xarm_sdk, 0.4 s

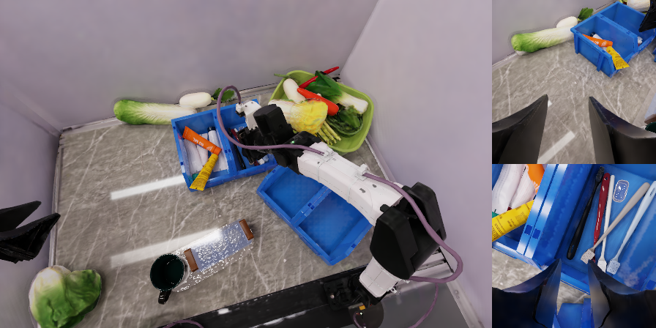R 463 -94 123, 61 38 -69, 43 -89 -12, 36. L 334 366 308, 76 -63 -17, -64 -77 0, 50. Camera 140 -4 758, 39 -10 -91, -25 -97 0
right.set_servo_cartesian([462.7, -93.9, 123.2, -170.6, -45.3, 19.0])
right.set_gripper_position(354)
left.set_servo_cartesian([334.3, 366.1, 307.9, -179.9, -80.2, -39.6])
left.set_gripper_position(491)

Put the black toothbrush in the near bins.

right.set_servo_cartesian([468.9, -84.8, 127.9, -164.4, -51.0, 3.7])
right.set_gripper_position(360)
left.set_servo_cartesian([334.3, 366.1, 307.9, -179.6, -80.2, -40.0])
left.set_gripper_position(492)
